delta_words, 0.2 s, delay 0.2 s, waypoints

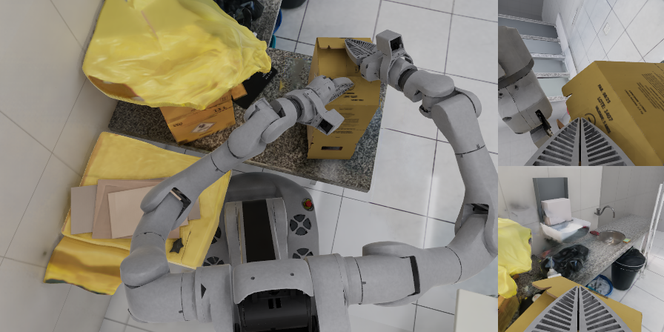R 266 992 732, -44 46 77, 87 1 49, 0. L 256 992 602, 69 45 57, -35 89 -28, 0. Camera 1442, -2 94 34, 100 2 0

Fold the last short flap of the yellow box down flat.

R right 1 down 11 near 6 tipaway 0 L right 2 down 9 away 9 tipnear 1 cw 1 tipleft 1
